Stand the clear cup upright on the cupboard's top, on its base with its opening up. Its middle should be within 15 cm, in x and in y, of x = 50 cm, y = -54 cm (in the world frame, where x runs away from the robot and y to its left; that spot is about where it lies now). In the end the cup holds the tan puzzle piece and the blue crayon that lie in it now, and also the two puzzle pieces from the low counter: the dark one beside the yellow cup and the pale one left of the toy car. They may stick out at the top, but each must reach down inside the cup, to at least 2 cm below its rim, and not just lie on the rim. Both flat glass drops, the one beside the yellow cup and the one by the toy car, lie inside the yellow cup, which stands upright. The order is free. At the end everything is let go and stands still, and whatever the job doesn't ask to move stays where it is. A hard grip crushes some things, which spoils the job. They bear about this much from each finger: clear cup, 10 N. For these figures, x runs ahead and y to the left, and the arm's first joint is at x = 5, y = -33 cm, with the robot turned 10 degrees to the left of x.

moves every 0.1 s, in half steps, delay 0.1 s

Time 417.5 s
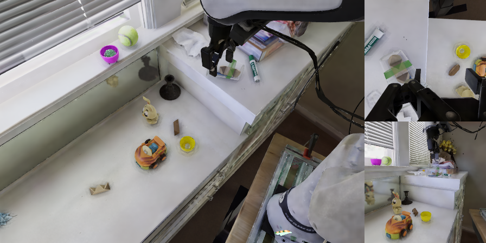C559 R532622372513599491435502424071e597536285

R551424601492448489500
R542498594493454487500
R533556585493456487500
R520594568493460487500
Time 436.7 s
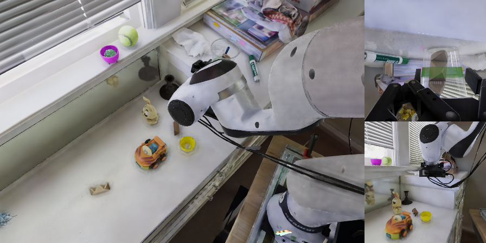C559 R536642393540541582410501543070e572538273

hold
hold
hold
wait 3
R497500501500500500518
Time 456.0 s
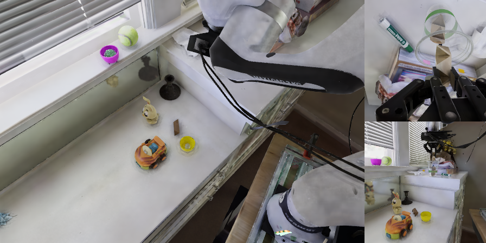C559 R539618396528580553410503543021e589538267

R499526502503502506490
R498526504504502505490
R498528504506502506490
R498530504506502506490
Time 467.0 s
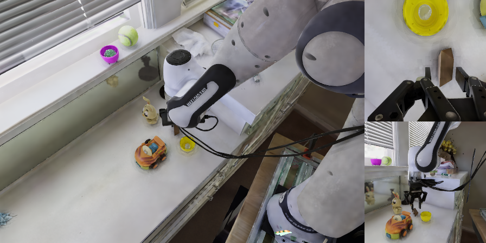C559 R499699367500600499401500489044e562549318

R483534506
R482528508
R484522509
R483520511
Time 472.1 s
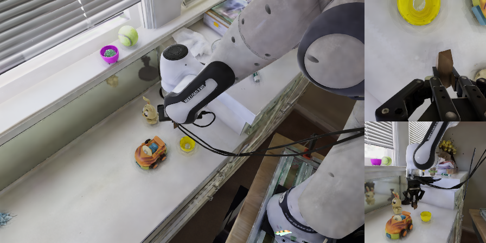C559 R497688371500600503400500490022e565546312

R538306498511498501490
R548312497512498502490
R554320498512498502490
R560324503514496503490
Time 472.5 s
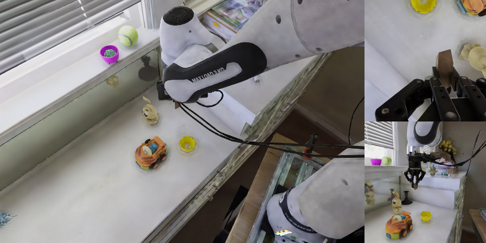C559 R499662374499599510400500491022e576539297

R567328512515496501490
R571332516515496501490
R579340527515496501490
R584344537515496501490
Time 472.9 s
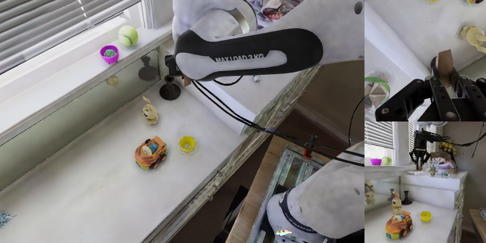C559 R508632378497598521400499491022e589536280

R600366555514496499490
R612388566514496499490
R613438569513496498490
R608480569511494497490
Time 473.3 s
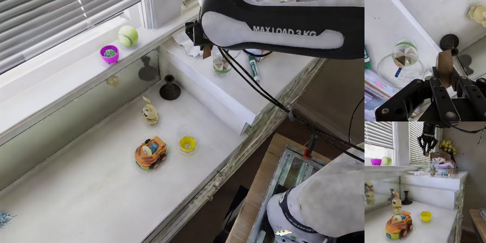C559 R521614386495596529400498492022e596537271

R585516553507494495490
R562534541506494497490
R537536527505492498490
R525532521504492497490
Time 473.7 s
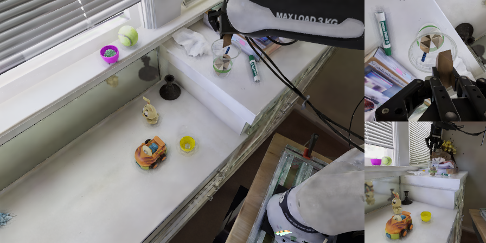C559 R535614394496595532400499492022e598538270

R513522514504492497490
R508514511504494497490
R504510509504494497490
R502508508503494499490
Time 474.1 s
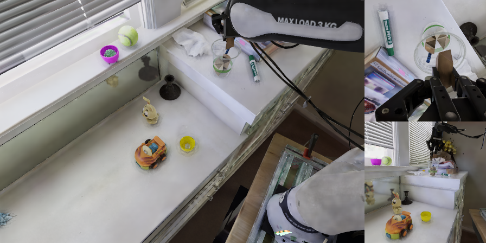C559 R537616395496594533400499492022e598538270

R502508508503494499490
R502508508501494498490
R503506506
R500504504
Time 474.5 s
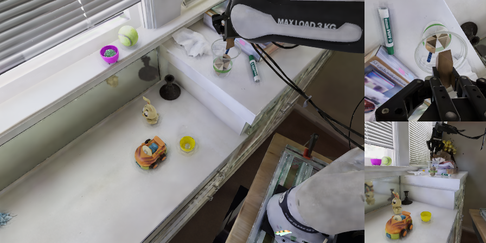C559 R537616395496594533400499490022e598538270

R496504503
R495502502
R495502502
R495502502
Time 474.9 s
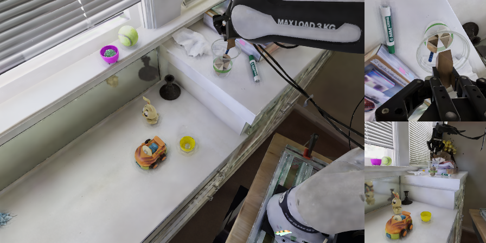C559 R537617395496594534401500489022e598538270

R496502503
hold
hold
R497496501
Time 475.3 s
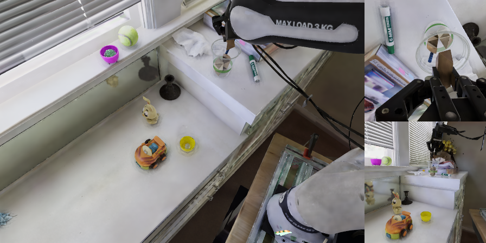C559 R537617396496594533401500489022e597538270

R497496501
R497496501
hold
hold
hold
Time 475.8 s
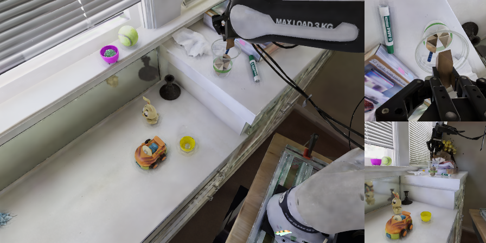C559 R537617396496594534401499489022e597538270

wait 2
R499506497
R499512497
R499518497
R499520497
R499522497
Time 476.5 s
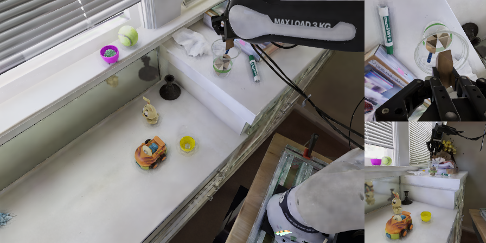C559 R537618396496594533401500489022e597537271

R499524497
R500524496
R500526496
R500526496
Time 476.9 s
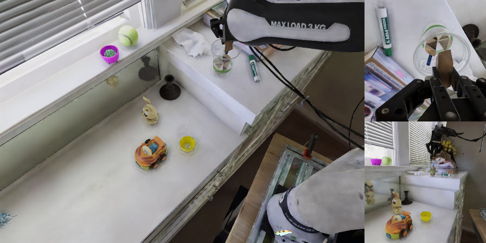C559 R536621396496595532401500489022e596537272

R500524496
R502524496
R503524495
R503524495
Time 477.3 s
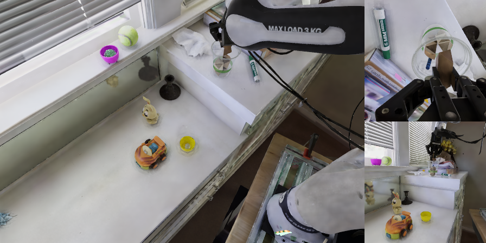C559 R536623396496595532401500488022e596537273

R503526495
R505526496
R504526497
R504526497
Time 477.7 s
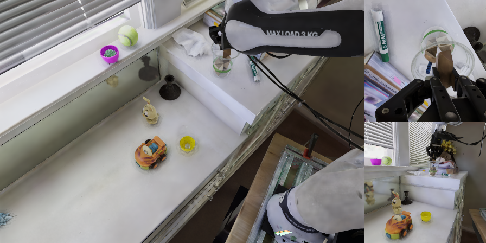C559 R536627396496595532401500488022e595537273

R504524497
R503522495
R505520496
R505516496
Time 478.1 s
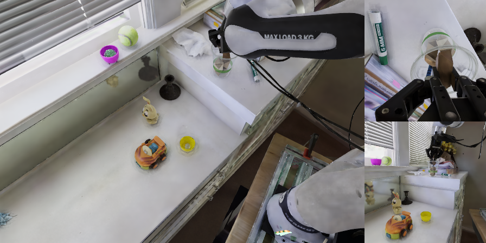C559 R536629396496595532401499488022e595537274

R505510496504504500490
R504508497504504500490
R504506497504504500490
R503506495
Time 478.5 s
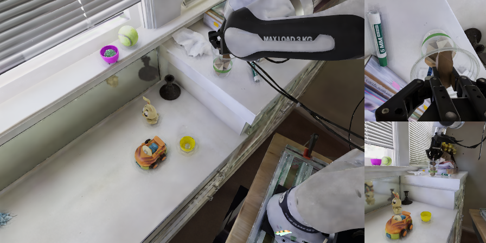C559 R536630396495595532401499488022e595537275

R503506495
R505504496
R506500497
R505498498
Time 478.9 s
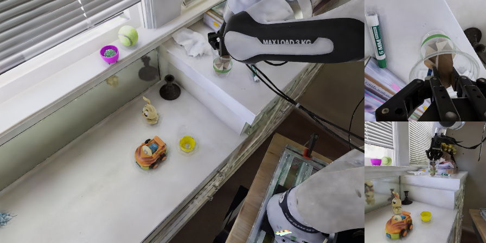C559 R536631396496594533401499489022e595537274

R504496497
R504494497
R502494496
R502496496
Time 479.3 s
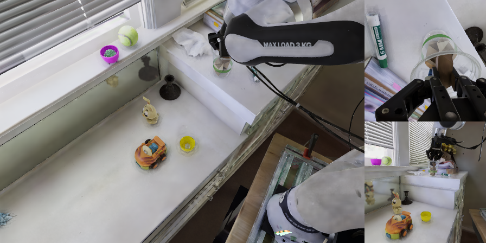C559 R536631396496594534401499490022e595537274

hold
hold
hold
hold
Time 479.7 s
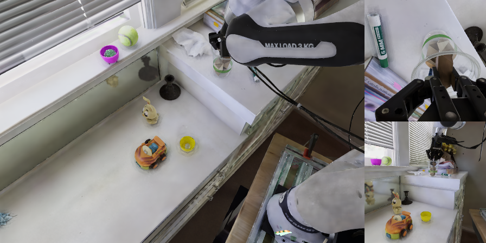C559 R536631395496594534401499490022e595537273

hold
R500500500500500500514
R500500500500500500511
R500500500500500500511
R500500500500500500505
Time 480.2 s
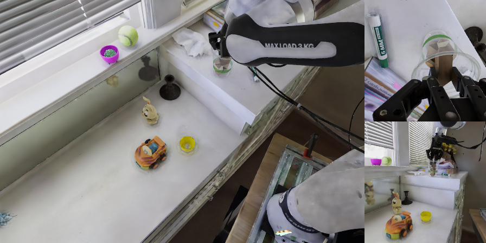C559 R536631395496594534401499490031e595537273

hold
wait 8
R501478498
R500456496
R501430489496500498500
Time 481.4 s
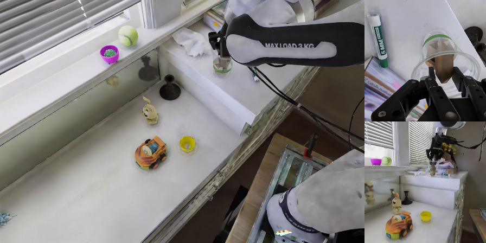C559 R537629395496594534401499490033e596537272

R502412483494500499500
R503404470481498497540
R502404455470496497540
R497414448462496499540
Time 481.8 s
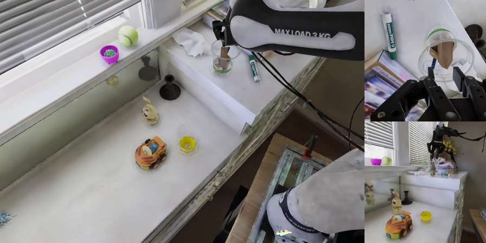C559 R540617392500595530400502492045e598538269

R493424450461494501540
R489444462466494504534
R488460473470494504525
R483480486477492504516
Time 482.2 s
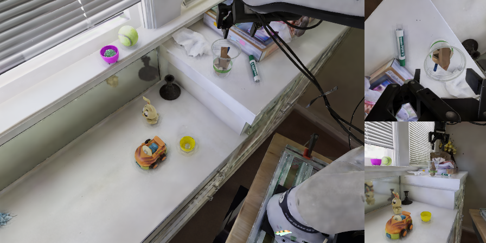C559 R542607385501599517400502493081e598538268

R478492495484492505507
R475500500488492505500
R477502501488494505500
R478502499490494506500
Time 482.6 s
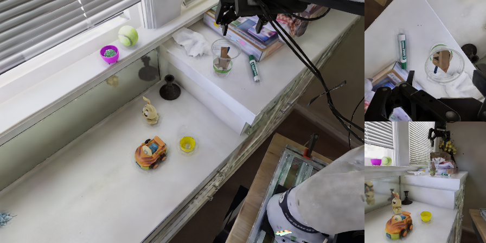C559 R542606385502599514400503492088e598538269

R479500500490494506500
R481500501493494505500
R487500502494496503500
R494500503
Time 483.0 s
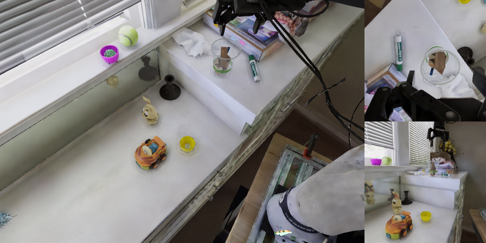C559 R539606384499599510401500490088e598537272

hold
hold
hold
R502500496
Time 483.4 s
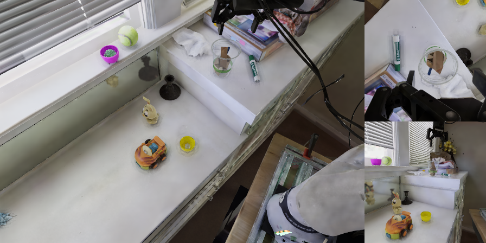C559 R539606385499600509401500489088e597537273

R502500496
R502500496
R502500496
R502500496
R502500496
R502500496
R502500496
R502500496
R502500496
R502502496
R502502496
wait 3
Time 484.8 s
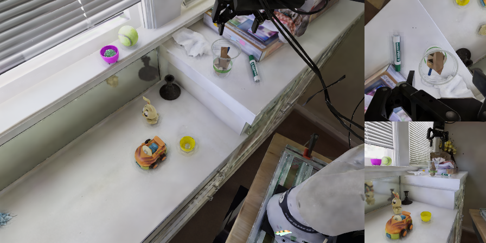C559 R539606384499600509401500489088e598537273

hold
hold
hold
hold
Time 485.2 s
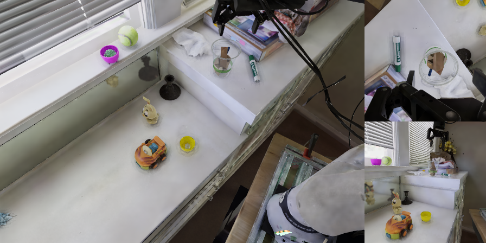C559 R539606384499600509401500489088e598537273

hold
hold
hold
hold
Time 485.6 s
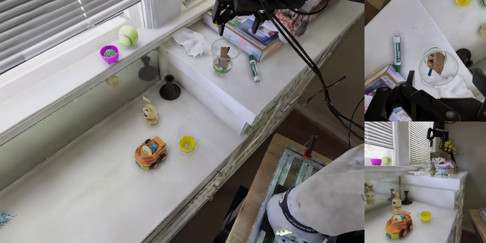C559 R539606384499600509401500489088e598537273

hold
hold
hold
hold
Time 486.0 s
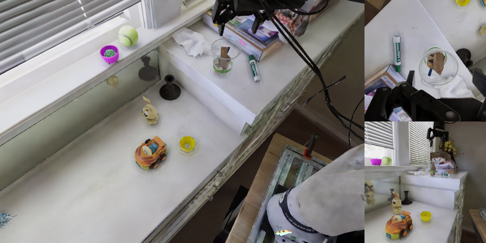C559 R539606384499600509401500489088e598537273

done
